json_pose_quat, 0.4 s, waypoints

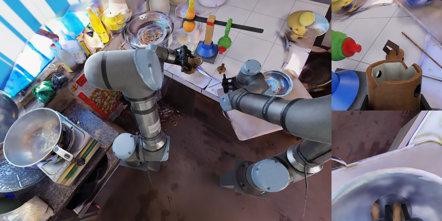R 447 -193 31, 7 1 -100, 98 19 7, 16. L 584 67 141, 35 -72 -60, -92 -15 -36, 58. Camera -108 3 973, 38 19 -91, 21 -97 -11
{"right": {"position": [0.447, -0.193, 0.031], "rotation": [0.025, 0.634, 0.772, 0.027], "gripper": 0.016}, "left": {"position": [0.584, 0.067, 0.141], "rotation": [0.143, 0.631, -0.635, 0.422], "gripper": 0.058}}

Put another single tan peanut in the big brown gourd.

{"right": {"position": [0.447, -0.193, 0.030], "gripper": 0.000}, "left": {"gripper": 0.018}}
